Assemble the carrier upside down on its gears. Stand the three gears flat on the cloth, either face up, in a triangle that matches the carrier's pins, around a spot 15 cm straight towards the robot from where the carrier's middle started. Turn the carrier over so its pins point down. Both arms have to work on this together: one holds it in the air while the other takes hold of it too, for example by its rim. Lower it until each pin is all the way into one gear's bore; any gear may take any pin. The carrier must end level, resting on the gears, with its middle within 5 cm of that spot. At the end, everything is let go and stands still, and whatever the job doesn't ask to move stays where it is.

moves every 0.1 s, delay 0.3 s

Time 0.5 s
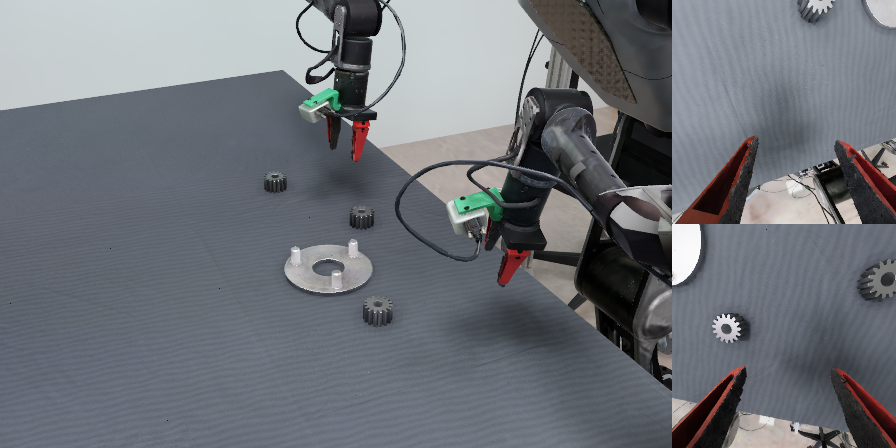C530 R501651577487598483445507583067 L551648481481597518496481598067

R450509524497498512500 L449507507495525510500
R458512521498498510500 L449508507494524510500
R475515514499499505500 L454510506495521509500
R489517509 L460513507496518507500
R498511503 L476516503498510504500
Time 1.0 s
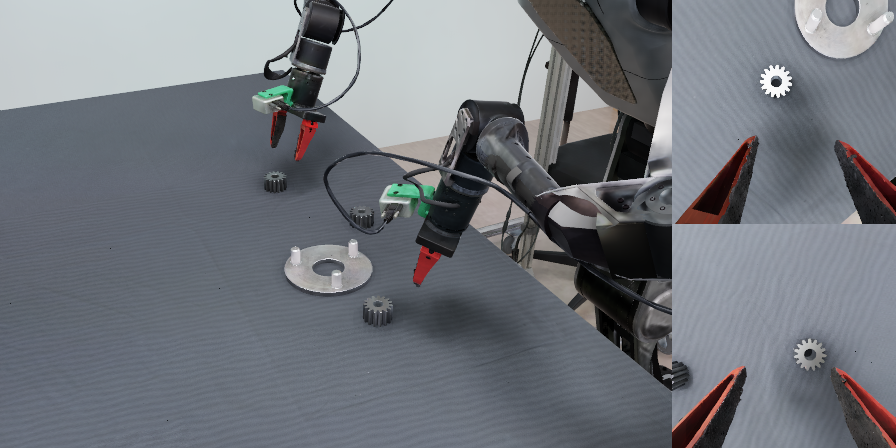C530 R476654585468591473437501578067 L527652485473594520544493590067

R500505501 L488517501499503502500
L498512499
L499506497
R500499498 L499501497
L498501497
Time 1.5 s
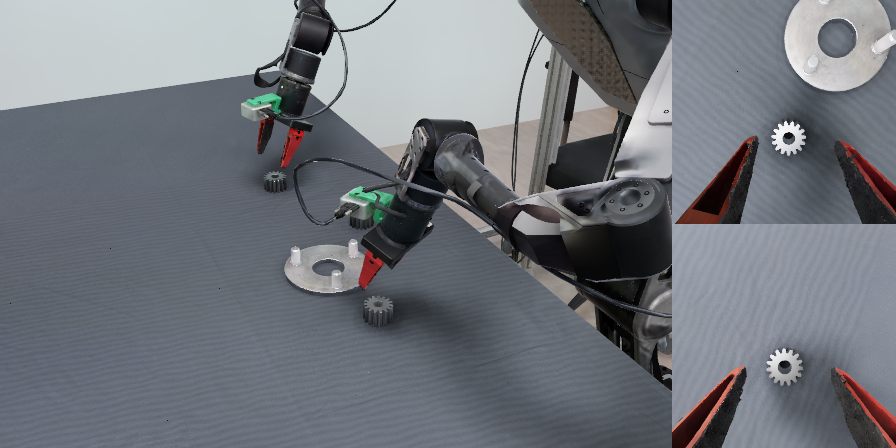C530 R473659588467591474438500579067 L516658487470593522559500581067

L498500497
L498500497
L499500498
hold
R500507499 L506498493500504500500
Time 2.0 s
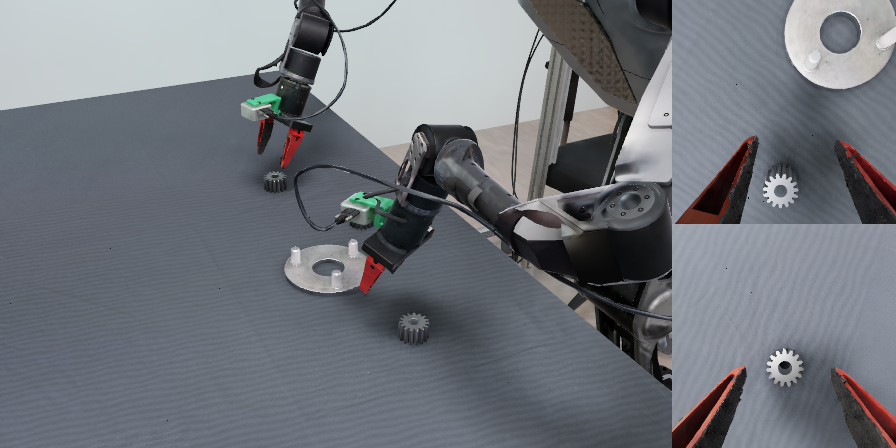C530 R473659588467590474438500578067 L516658487470593522559500581067

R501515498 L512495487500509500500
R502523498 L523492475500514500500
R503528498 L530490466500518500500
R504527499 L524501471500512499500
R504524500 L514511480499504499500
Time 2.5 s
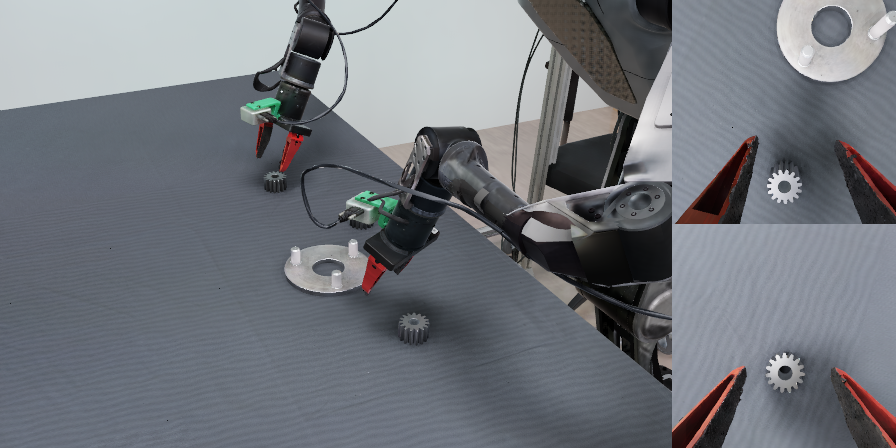C530 R472662587465590473438499578067 L519657484472592526570501571067

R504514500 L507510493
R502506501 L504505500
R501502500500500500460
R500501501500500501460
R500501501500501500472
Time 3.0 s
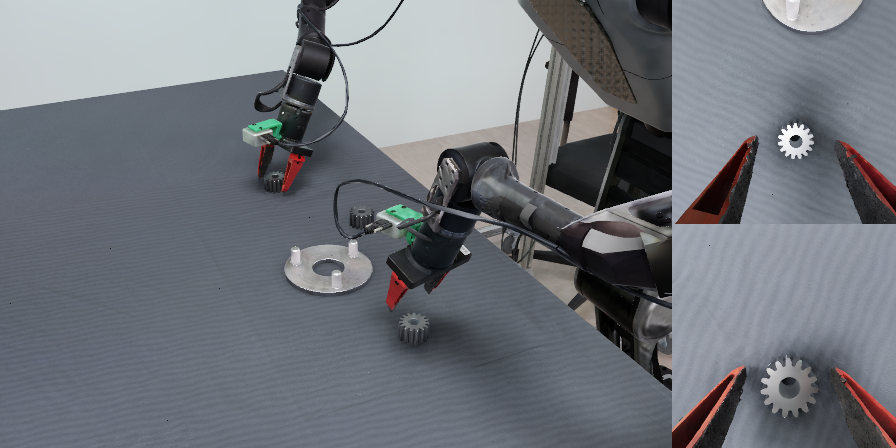C530 R473670587466590473438500578067 L526658476476593529578501562067

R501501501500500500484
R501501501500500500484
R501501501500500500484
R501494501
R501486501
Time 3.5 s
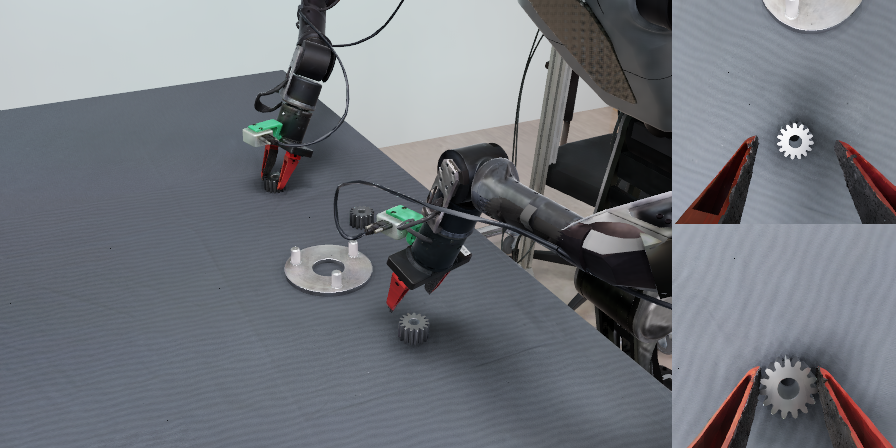C530 R472670587465590473438499578042 L526658476476593529578501562067

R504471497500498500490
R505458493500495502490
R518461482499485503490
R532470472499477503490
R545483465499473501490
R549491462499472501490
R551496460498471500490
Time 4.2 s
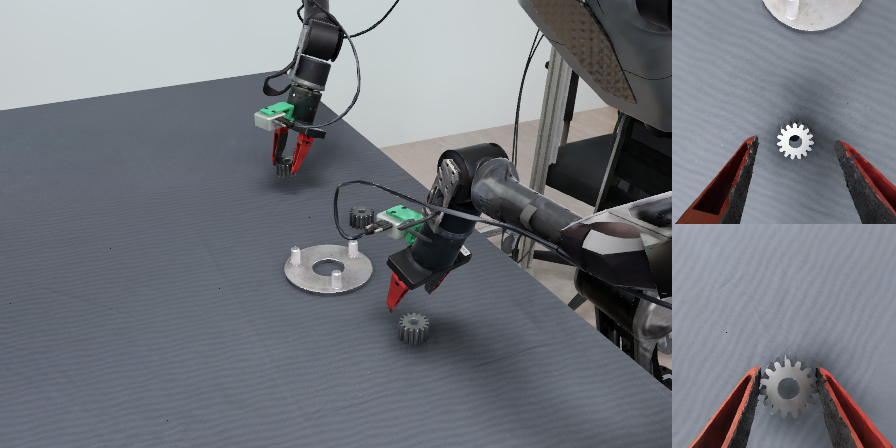C530 R483659581472591469424499565042 L526658476476593529578501562067

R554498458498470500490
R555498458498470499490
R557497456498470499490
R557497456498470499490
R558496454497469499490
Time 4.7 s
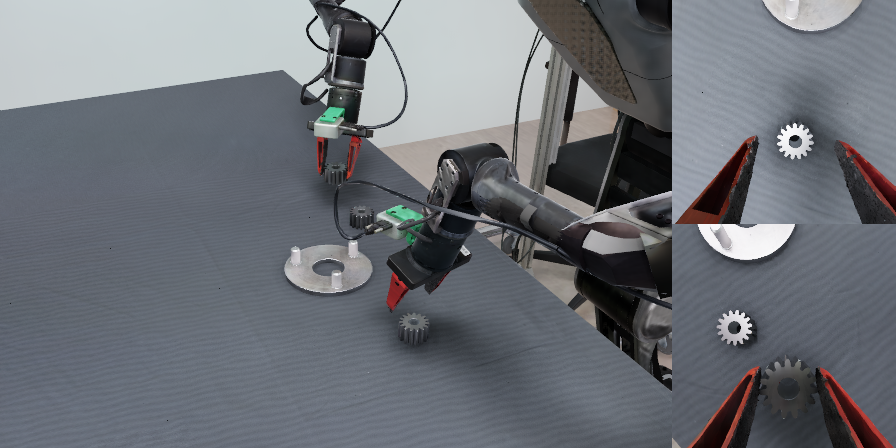C530 R506657565490591460403499522042 L526658476476593529578501562067

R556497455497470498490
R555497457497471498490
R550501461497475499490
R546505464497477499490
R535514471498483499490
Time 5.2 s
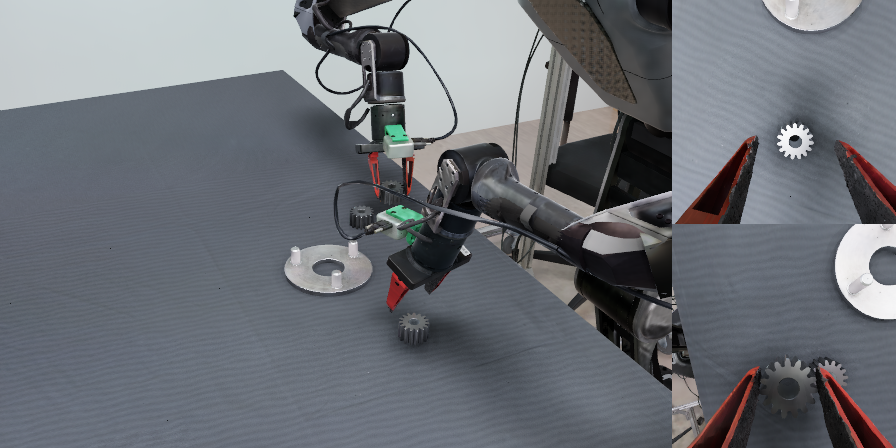C530 R530658549510592461403500475042 L526658476476593529578501562067

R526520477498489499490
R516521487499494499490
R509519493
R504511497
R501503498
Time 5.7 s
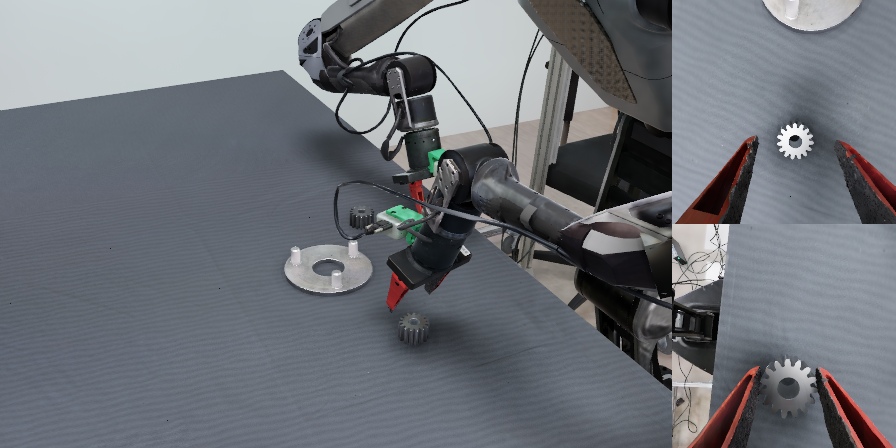C530 R544666537521591463413500451042 L526658476476593529578501562067

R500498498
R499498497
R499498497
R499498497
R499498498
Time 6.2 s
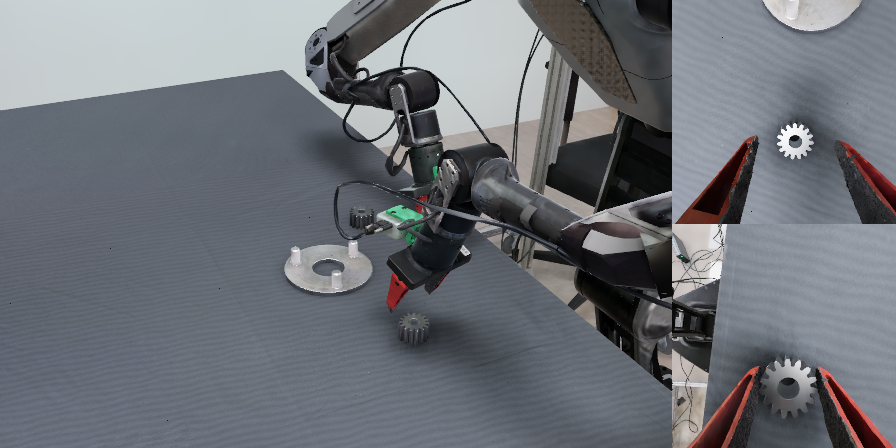C530 R545669537522591464413501451042 L526658476476593529578501562067

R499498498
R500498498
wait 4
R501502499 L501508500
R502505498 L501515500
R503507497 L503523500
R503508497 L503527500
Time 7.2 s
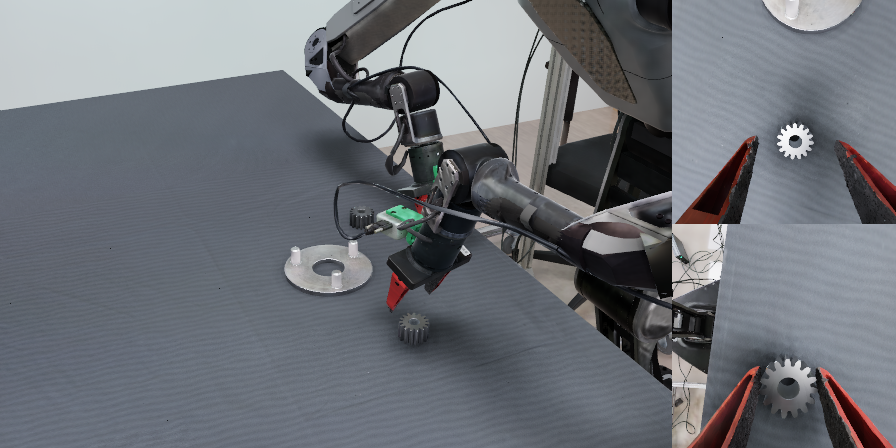C530 R545668536521590463413500451042 L526659475476593529578501562067

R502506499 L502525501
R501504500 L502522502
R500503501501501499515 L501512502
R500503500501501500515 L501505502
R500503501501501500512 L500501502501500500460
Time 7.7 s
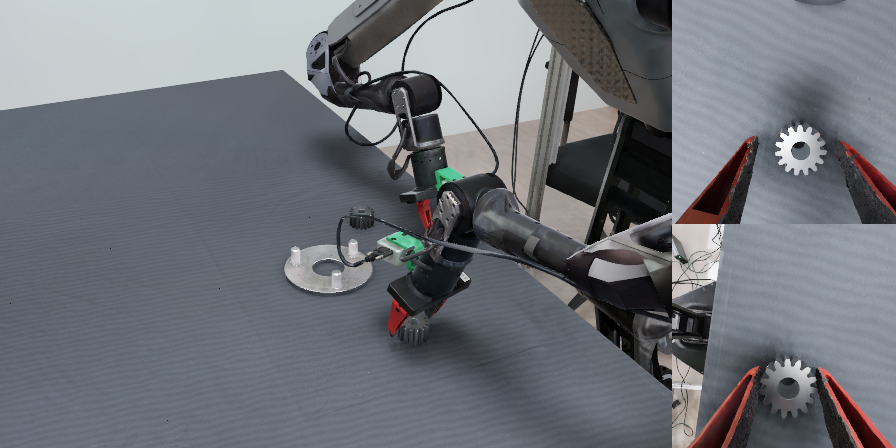C530 R546670535521590463413500450042 L526669475476593528578501563067

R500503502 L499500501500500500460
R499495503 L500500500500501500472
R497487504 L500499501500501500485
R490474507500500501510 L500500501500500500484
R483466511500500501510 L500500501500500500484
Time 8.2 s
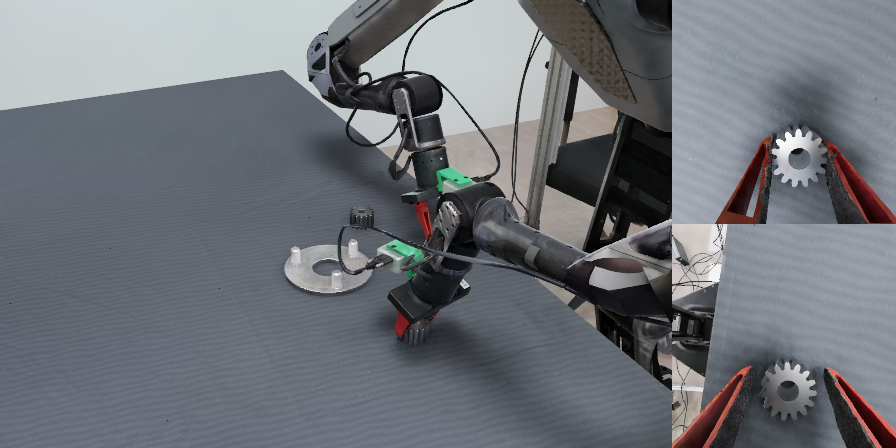C530 R546670535522590462413500451055 L527671475476593529578500563042

R462472519502503503506 L500492501
R444481526503505504500 L500484501
R434489531503507505500 L500470507500503500490
R432494533504508505500 L500458514501506501490
R437501532505508504500 L501465535501514502490
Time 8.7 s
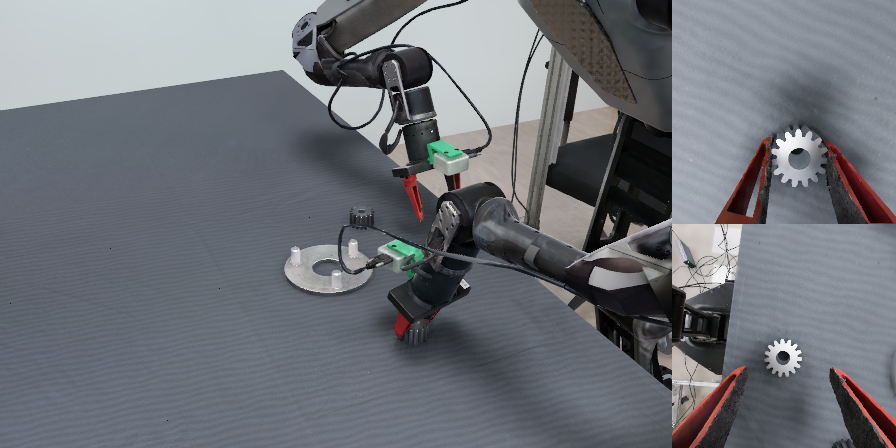C530 R539658540523590463413502451065 L527670475477593528578500563042

R444504528504508504500 L504476554500521502490
R463510519503506503500 L507488568501525501490
R480515512502504502500 L508494570502525501490
R493512506 L506502562502522501490
R499507504 L507508556502519500490
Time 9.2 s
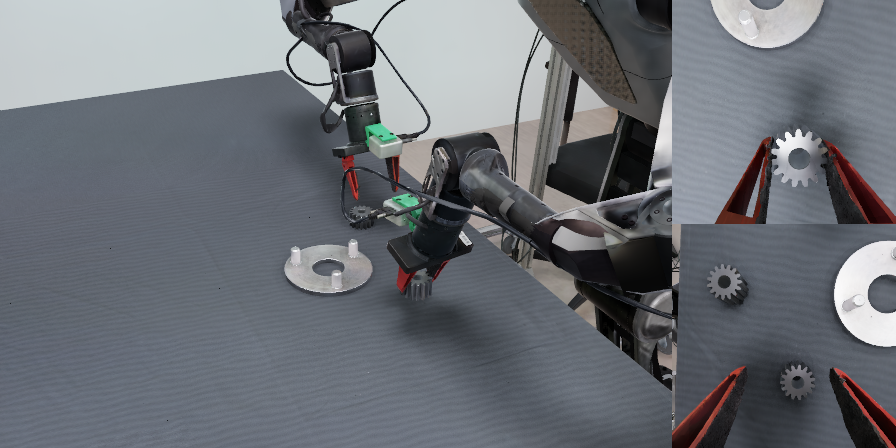C530 R514658551515593466409500459065 L529658491484593532590501543042

R500502503 L505516542501514499490
R499501502 L504521533501510499490
R499501502 L502523519500505500490
R499501502 L501521510
R499501501 L501512504
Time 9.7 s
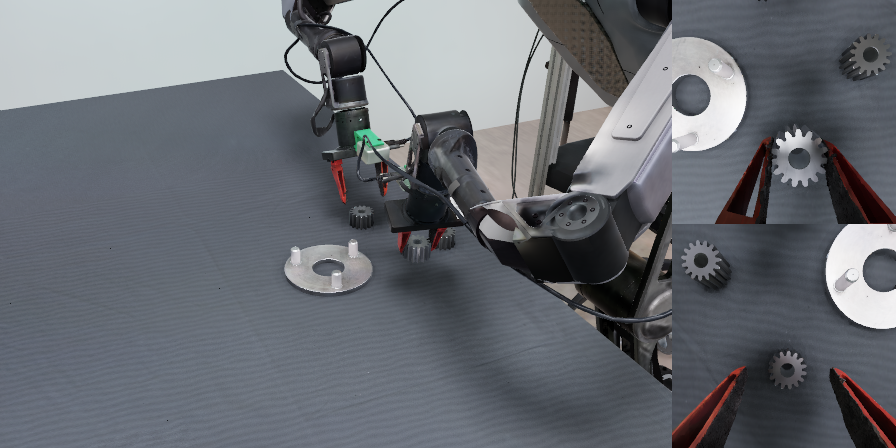C530 R513660552515593466408500460065 L532663514495593537599499515042

L501504502
hold
L499498501
L500498501
hold
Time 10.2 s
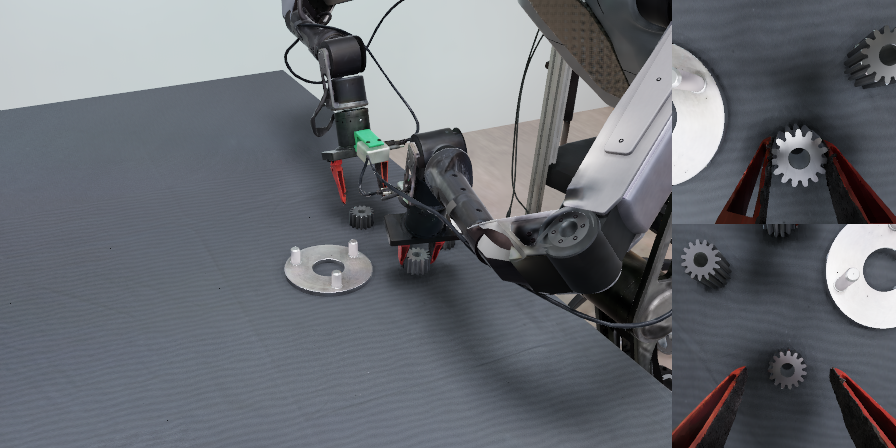C530 R513660553515593466408500460065 L532669516495593536599499514042

hold
R500507501 L499501503
R500513501 L498503505
R502519501 L498505507
R503522500 L498506507
R504521500 L499504504
R505518498 L500502501
R505510497
R504503497
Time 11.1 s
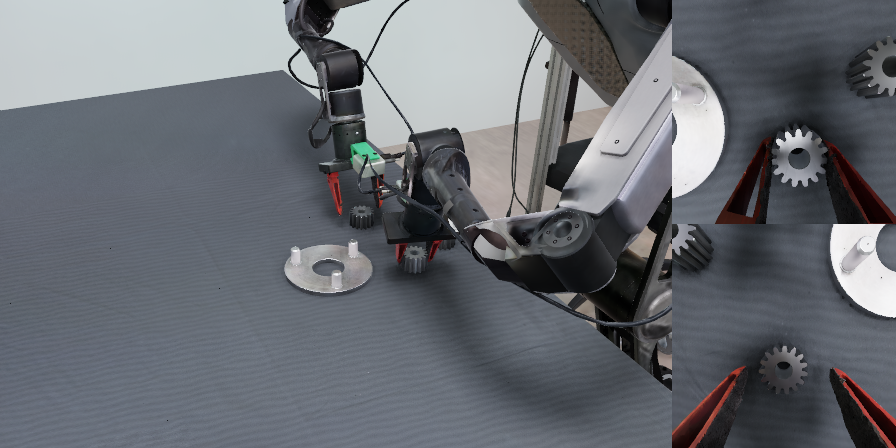C530 R511668554513593467408499461065 L531670519495593537599500513042

R503500496499499499460
R502500496499499499460
R502500497499499500473
R502499497499500500484
R502499497500500500484
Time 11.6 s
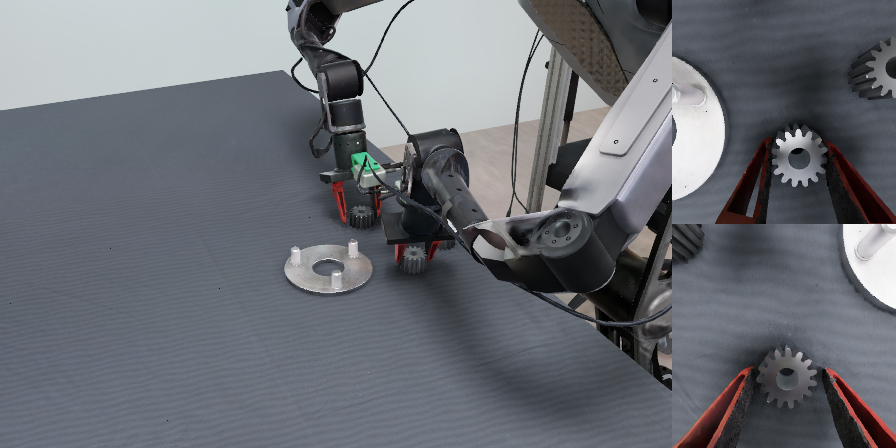C530 R512671554515593467408500461042 L531670519495593537599500513042

R502500497500499500484
R502500498
hold
hold
hold
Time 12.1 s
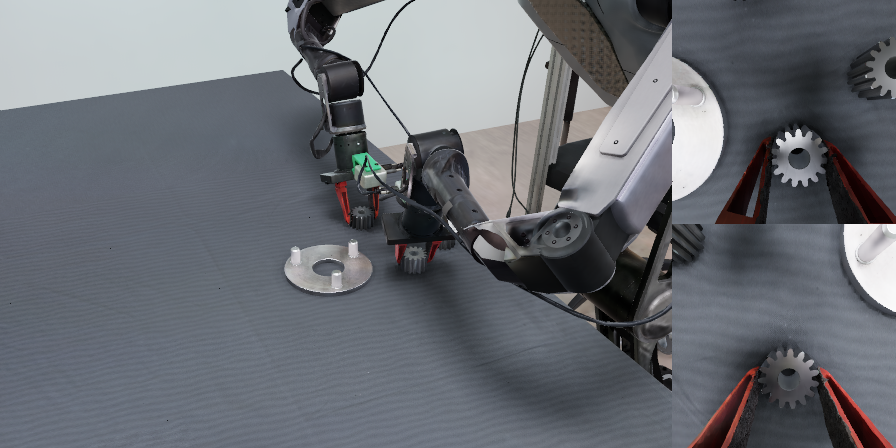C530 R512671554515593467408500460042 L531670519495593537599500513042

L500502500
L499503500
L500502500500500500515
L500500500500500500515
L500500500500500500512
hold
L500492498
L500483497
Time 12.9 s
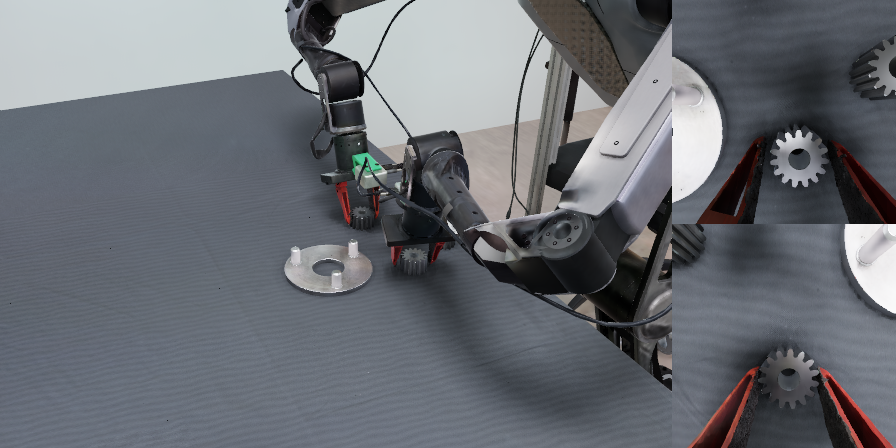C530 R512671554515593467408500460042 L531671519495593537599500513055

R500492500 L490469491499496500505
R500484500 L482461487499492500505
R501468496499498500490 L465466483498487501500
R501455492499496500490 L456476481497483500500
R507466476499487502490 L461487484497485500500
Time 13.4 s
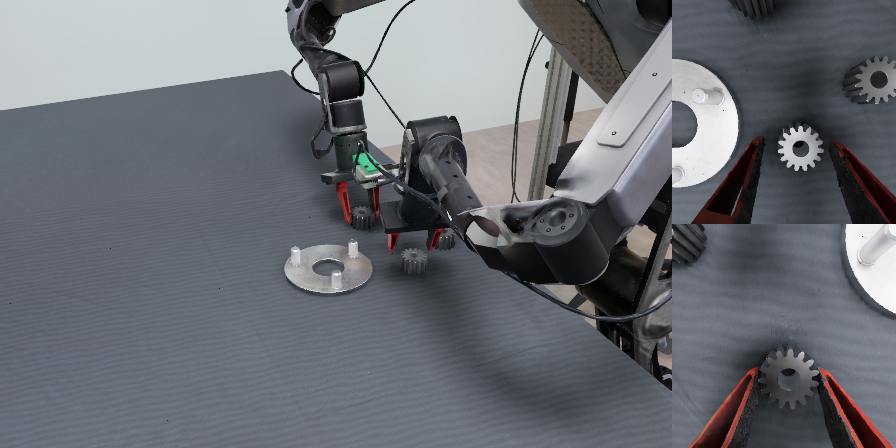C530 R513670554515593468409501459042 L528661518493593537598499519059

R514483461498477502490 L471492489498489500500
R519506460497480500490 L487496497499494500500
R516521468497488500490 L496499500
R509526484499495500490
R509524494
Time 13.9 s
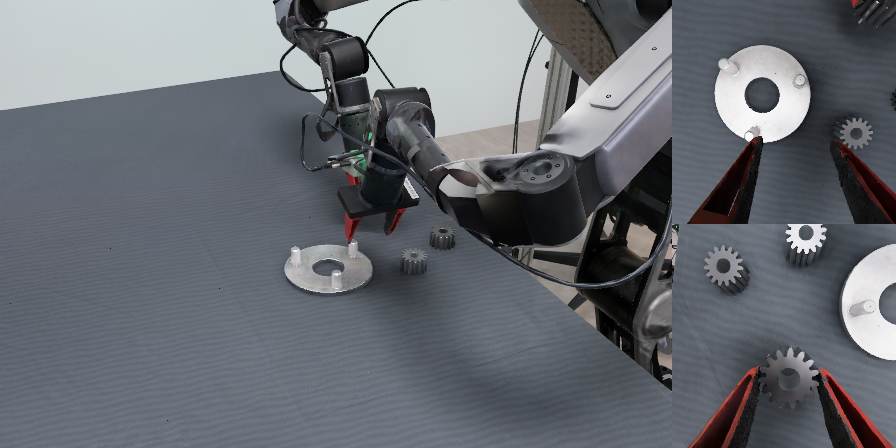C530 R519660544523593471420501440042 L512653510485594531592501540060

R506513497
R503504497
R501499497
R500499497
R500499498
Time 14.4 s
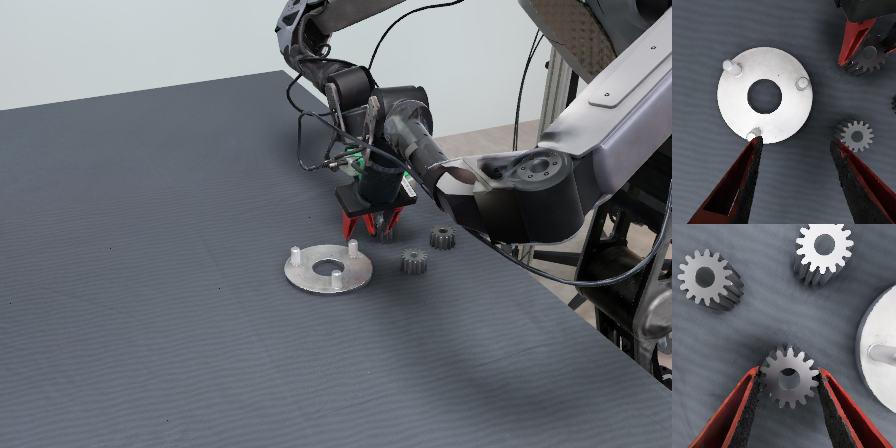C530 R521669541524593472423501437042 L512653510485594531592501540060

R500499498
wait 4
R500502499
R501504498
R502506498
R503507498
R503505499
R502502500
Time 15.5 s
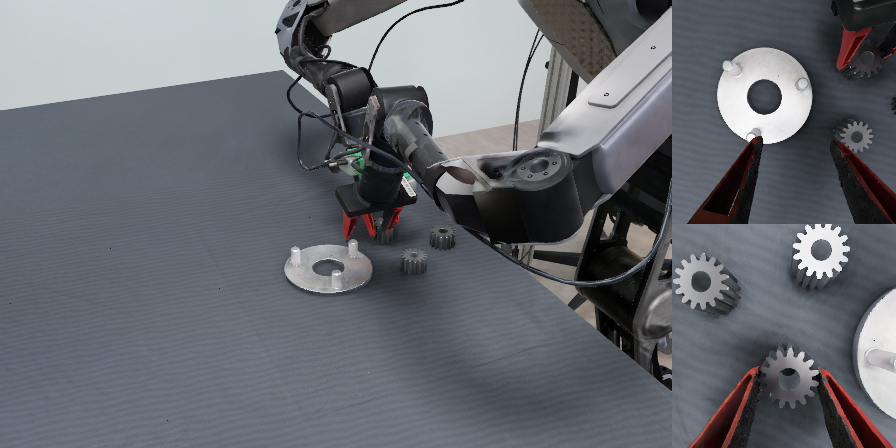C530 R521669540524593472423500437042 L512653511485594531592501540060

R502501501
R501501501
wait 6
R500501501
R501503501
R501503501500500500515
R500502501500500500515
R500500501501500500512
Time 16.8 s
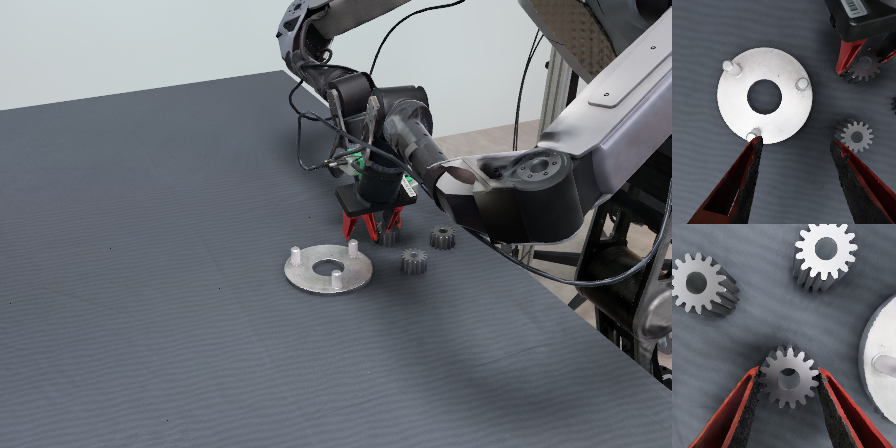C530 R522671540524593472423501437042 L512653511485594531592501540060

hold
R498493502
R498485502
R493470505498501498500
R490460509495502495500
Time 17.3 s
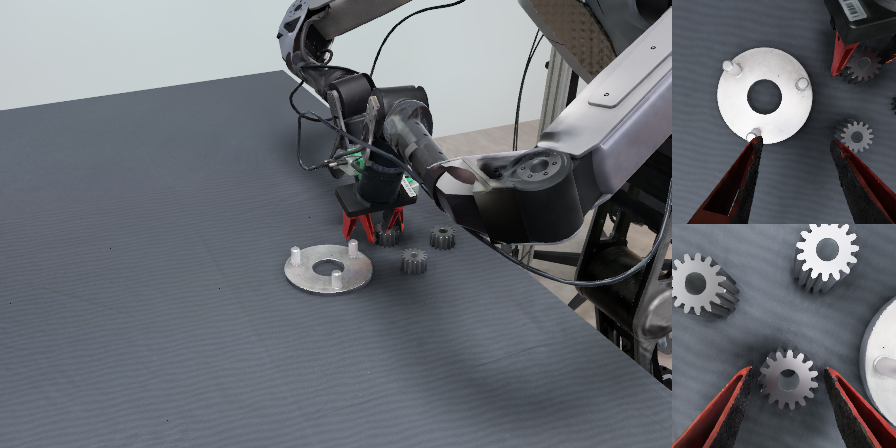C530 R522671539524593471423500437055 L512653511485594531592501540060

R478460516489507489500 L497502508500496500500
R470464521484511484500 L494504516500491500500
R465472527484515482500 L491509530501486500500
R464479529486516482500 L489514539501482500500
R471484525489513484500 L493518532501488500500
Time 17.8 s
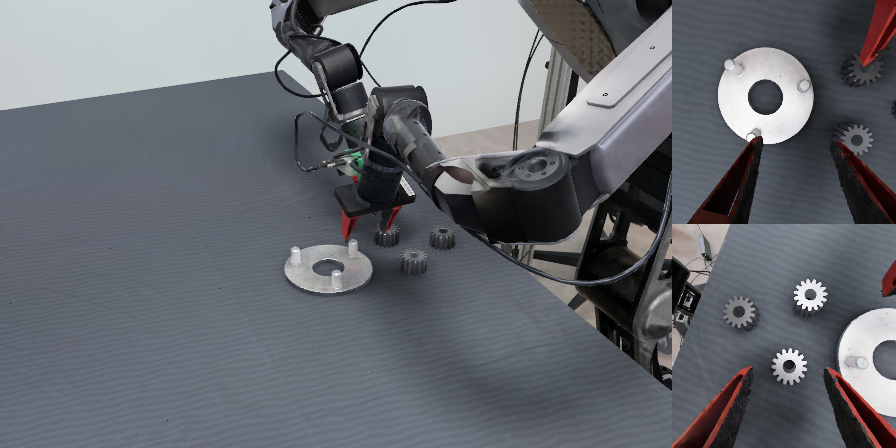C530 R521653541540580456422504437055 L511654512483594530588501547060

R477488521492511487500 L499519521501496500500
R486493515495508490500 L501513508
R490497511497506493500 L500507500
R495500507499503496500
R498501505
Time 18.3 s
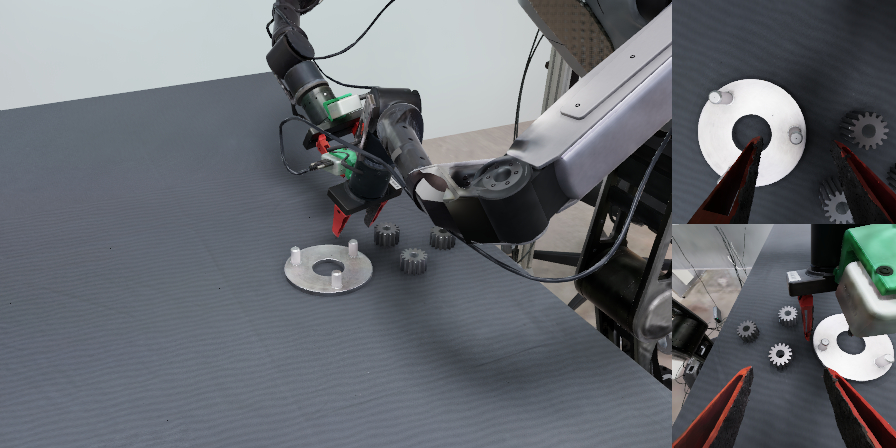C530 R510643548548557433415512449055 L508661525478593528579500561060

R500501504
R500501503
R500501503
R500501503
R500501502
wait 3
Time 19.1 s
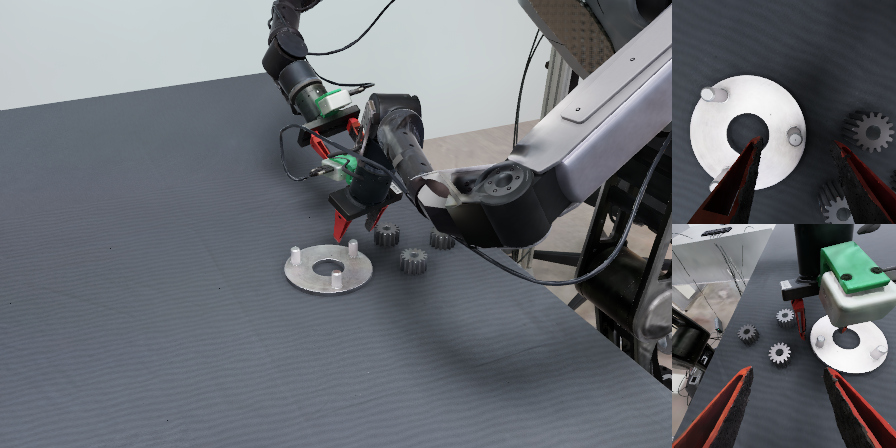C530 R509643550548554431414514451055 L508662525479594528579499562060

hold
L498506497
L496513494
L497520494
L501524497
L503521500
L503515501
L501508501
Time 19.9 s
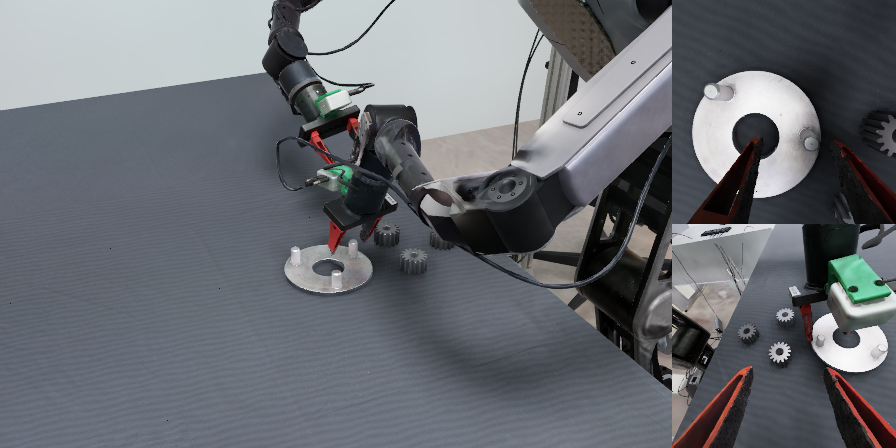C530 R509643550548554431414514451055 L506667523478594527579501562060

L501503501
L500500501500500500466
L500500501500500500466
L500500501500500500478
L500500501500500500483
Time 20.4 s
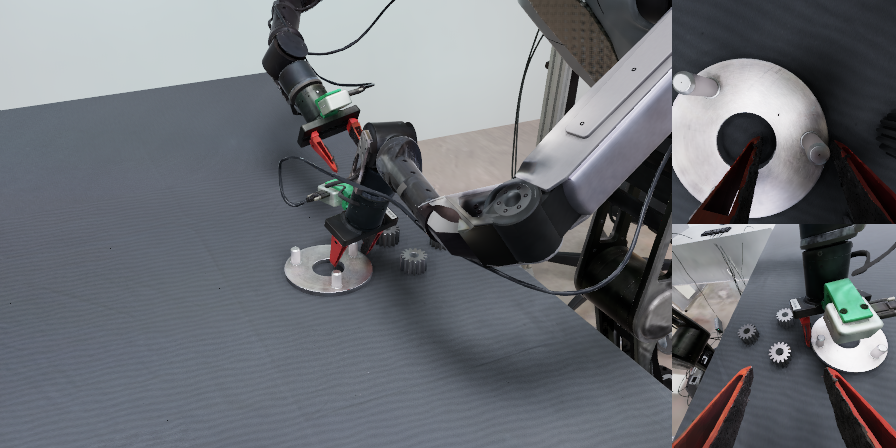C530 R509643550548554431414514451055 L507671523478594527578500562048

L500500500500500500483
L500500500500500500483
L500493500
L500485500
L501470501501500501490
L499455502503501503490
L500445504510500511490
L505443508517499517490
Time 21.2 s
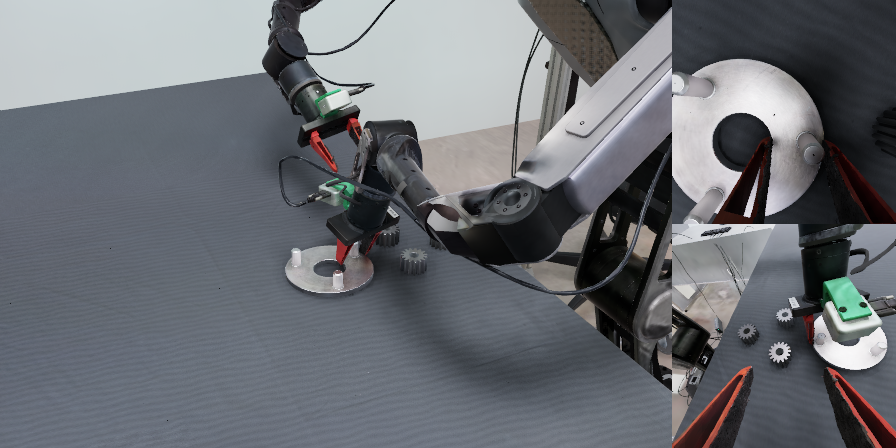C530 R509643550548554431414514451055 L509669521481595526577498564044

L511451507521499519490
L512460501520498518490
R499497497497500498500 L512465500520497518490
R498493493494499496500 L514466503521497518490
R496488486489499490500 L515465506522498519490
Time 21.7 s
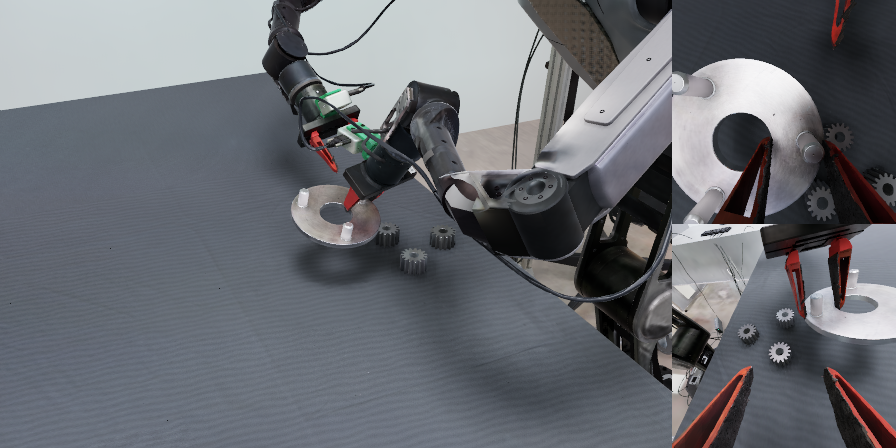C530 R509643550548554431414514451055 L510645525458576548575500566044

R494483479484498486500 L516465507522498518490
R494478471480497482500 L517465506522498518490
R495475467477497480500 L517464507522498519490
R495474464476496478500 L518464508521498519490
R496475463476495478500 L518464508521498518490
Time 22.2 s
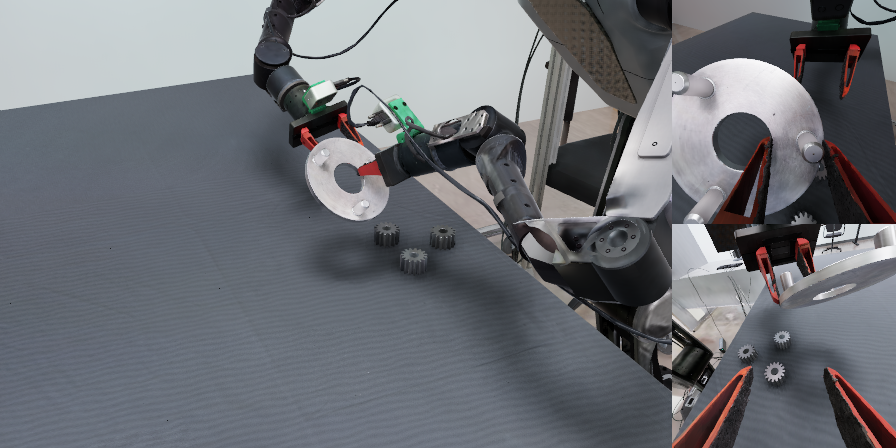C530 R505636544556529422417517447055 L515630526435538565569496572044

R497474462475495478500 L516467508518499516490
R499474462475495478500 L515471508515500515490
R500477464477495480500 L511478507511500511490
R501479466479496483500 L508484506507500508490
R502484473484496487500 L504489505504501505490
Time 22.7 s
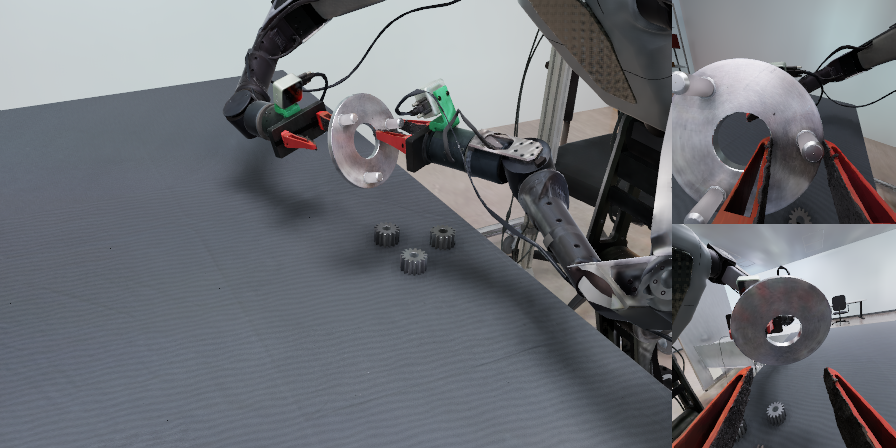C530 R499622531560474424426520435055 L520615528426496567567491574044

R503488480488496490500 L504490505502502504490
R504493488494498495500 L503492504501501503490
R504497493497499498500 L503492504501501503490
R503499497 L503492504
R502499498 L502491504
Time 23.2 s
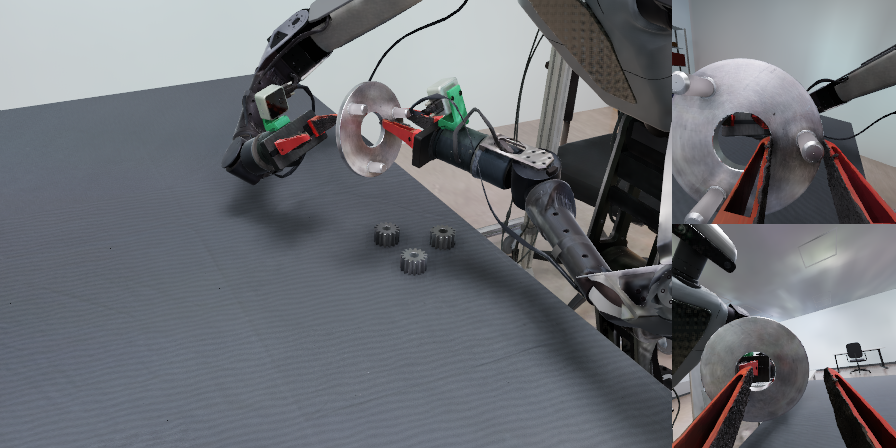C530 R498615521555446436433518428055 L522613529426488566567490574044

R502499498 L502492503
R502499498 L502493502
R502499499 L502496502
hold
hold
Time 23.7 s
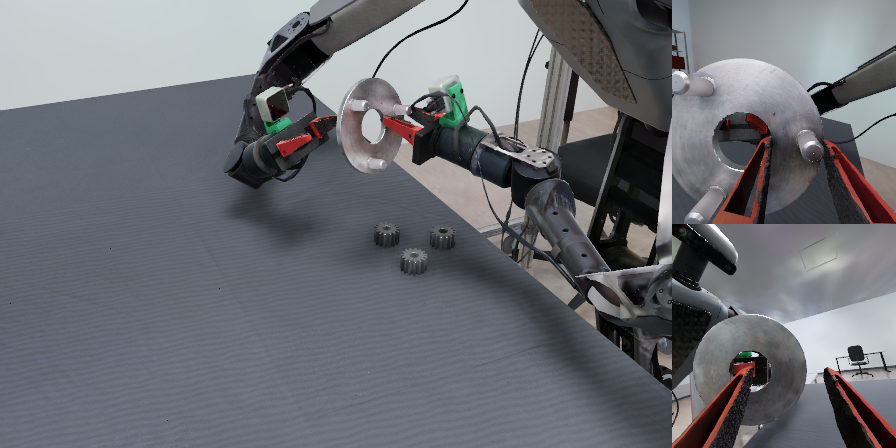C530 R498615520554445437433517428055 L522612529426487566567491573044

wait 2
R506499495
R512499489
R519498484
R522497482500498499500
R520496484
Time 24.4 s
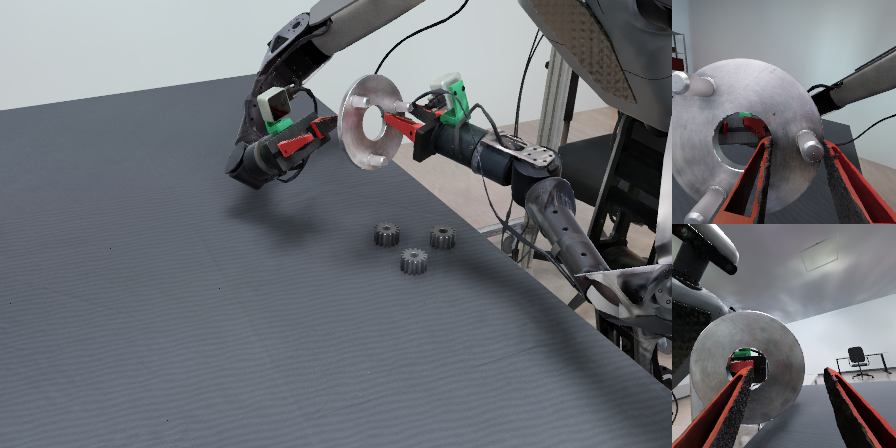C530 R500614519554445437433516428055 L522611530426486566568491573044

R517496486
R510497492
R504498497
R501500499500500500470
R501500499500500500470
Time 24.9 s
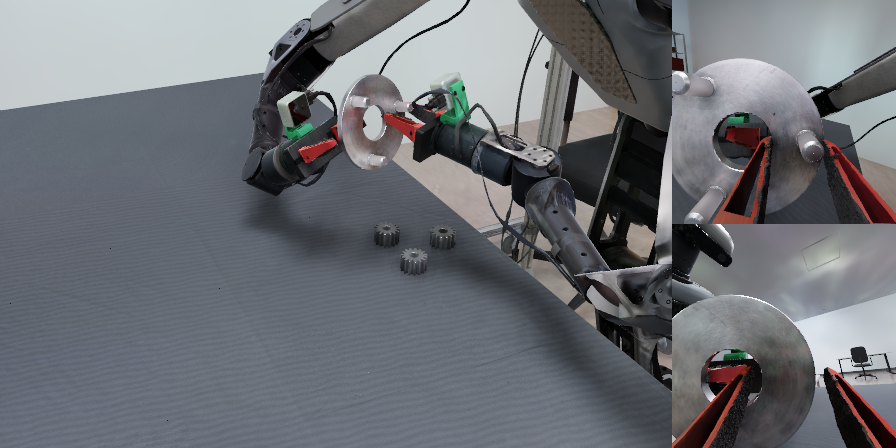C530 R508613512555444438434517427055 L522611530426486566568491573044

R501500500500500500481
R501500500500500500482
R501500500500500500482
hold
L499500499500500500517
L499501499500500500517
L499502499500500499514
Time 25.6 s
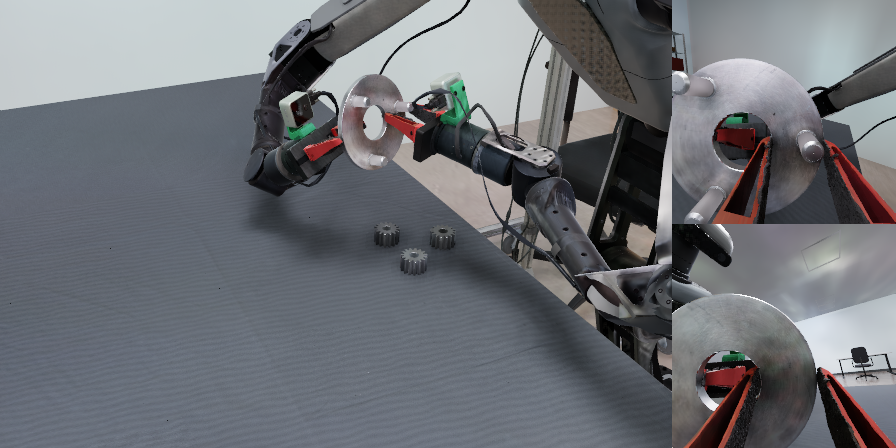C530 R508613512555444438434517427044 L522611530427486566568491573044

R498496501 L499505499
R498496500 L504503493
R498496500 L510500488
R498497500 L522499479499500498500
R498498500 L530501470498500497500
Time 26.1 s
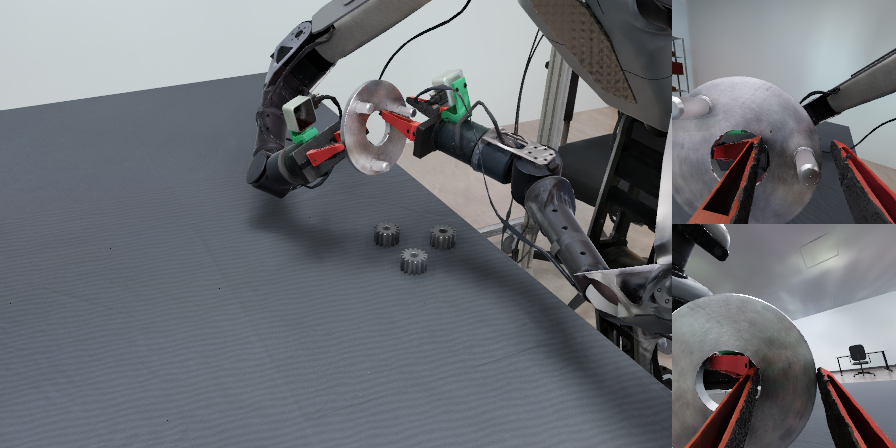C530 R508615512554445437434518427044 L523610530427484567568492573060

R501502501503500502490 L530528470491499492500
R502505502506501505490 L528552476484499487500
R505509505512501510490 L525565484483500483500
R503511509516502514490 L523565488483501483500
R503513513519503518490 L521566490483501483500
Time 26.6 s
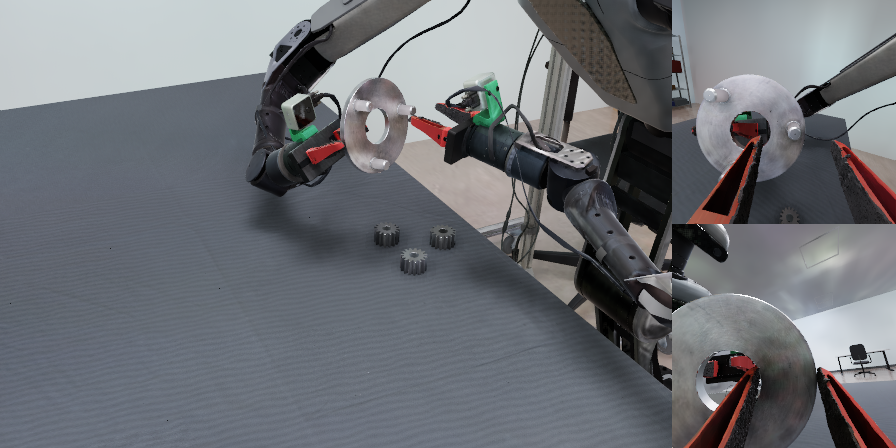C530 R510615511556448435433518428044 L535616521427497569569496573060

R502514514521504520490 L520567490483500483500
R502515515522504521490 L518563491485500485500
R502514515522504520490 L517559492486500486500
R502512514521503520490 L514552493489500489500
R502511512519503520490 L511546495492500492500
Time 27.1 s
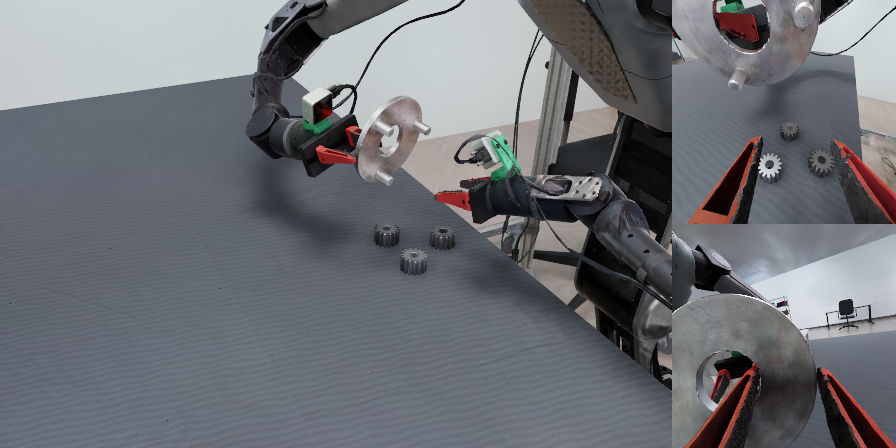C530 R514623514563491423426522437044 L545644517433533567570500571060

R501509510516503518490 L507536497495499495500
R501508508514503516490 L504529498498499496500
R501508507514502516490 L503518499
R501508506513502516490 L501510498
R503508506515502518490 L501504498
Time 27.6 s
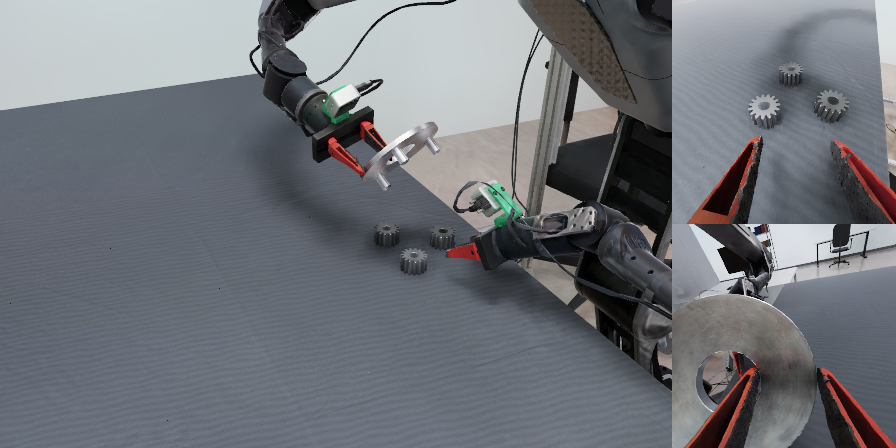C530 R517631520557536426418521447044 L549664515437549561570501571060

R504509506517502519490 L501504498
R506510505517501520490 L501504498
R509511502517500520490 L501504498
R512516499516499518490 L501504498
R514519497515498516490 L501503498
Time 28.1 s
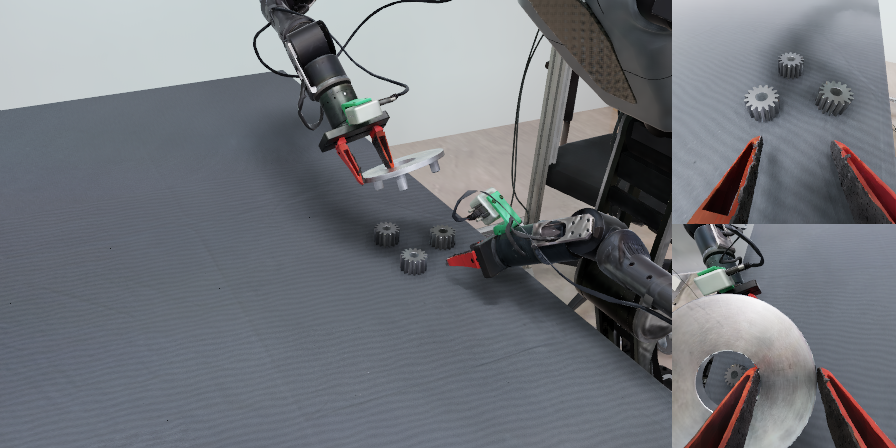C530 R517639527536574444410513459044 L549665515438549561570501571060

R515525493511498511490 L501502499
R516529491506497507490
R514529491502498502490
R510527492
R506516494
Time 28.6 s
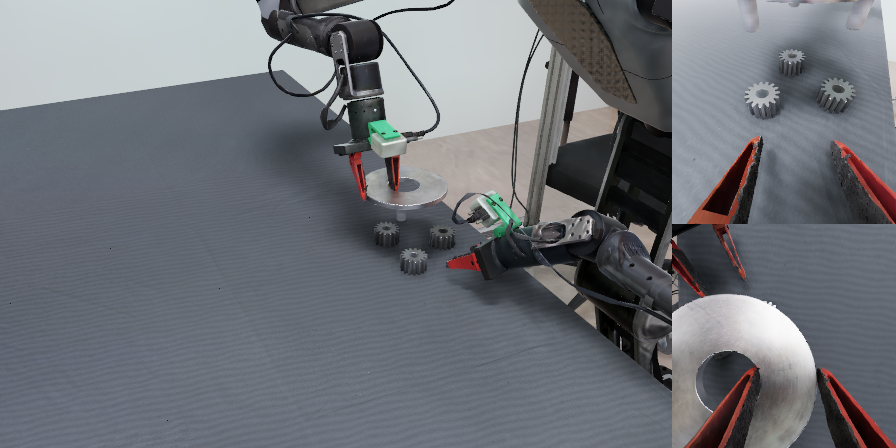C530 R519649529514593466408499461044 L549666514438550560570500572060

R504507496
R502501496
R501500495
R501500495
R501500495
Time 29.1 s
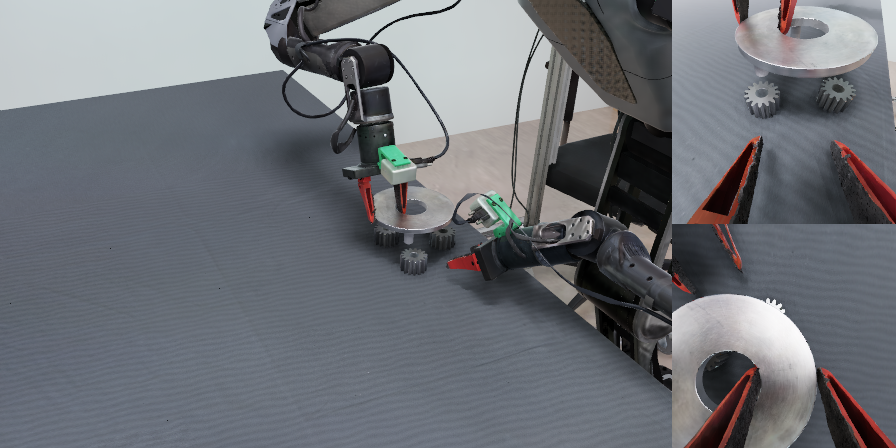C530 R521656528514594468408500461044 L549666514438550560570500572060

R501501496
R501501498
hold
hold
hold
hold
